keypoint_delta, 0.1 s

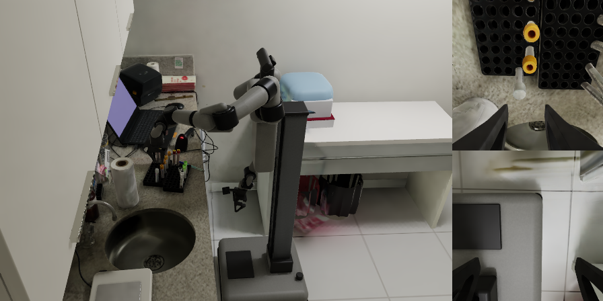R 56 1650 1852, -30 95 -2, -7 0 100, 89. L -295 1087 1514, -2 100 -2, 99 2 -13, 34. Base. Camera 1224, 0 56 83, 100 0 0

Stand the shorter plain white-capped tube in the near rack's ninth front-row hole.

R500500500 L484506493504501497495501498 B500500500
